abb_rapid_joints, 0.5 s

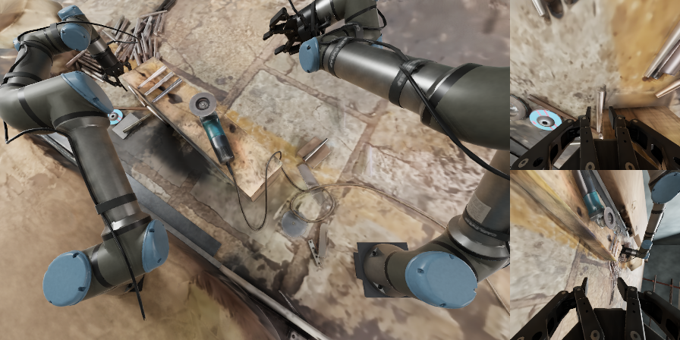R joints -65 -125 -82 -28 127 -133, 703 -57 342, 12 76 -64, 10 64 77, 60. L joints -66 -162 -32 -95 85 -17, 791 608 40, -23 -21 -95, 67 -75 0, 38. Camera 76 -5 873, 33 0 -94, 0 -100 0
T_ROB_R: MoveAbsJ [-64.6,-125.2,-82.1,-28.4,127.3,-133.0], vmax, fine, tool0;
T_ROB_R: g_MoveTo 60.4;
T_ROB_L: MoveAbsJ [-65.7,-161.8,-31.9,-95.1,85.0,-16.8], vmax, fine, tool0;
T_ROB_L: g_MoveTo 37.9;

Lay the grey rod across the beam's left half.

T_ROB_R: g_MoveTo 60.5;
T_ROB_L: MoveAbsJ [-65.7,-162.4,-32.0,-94.3,85.0,-16.8], vmax, fine, tool0;
T_ROB_L: g_MoveTo 37.8;
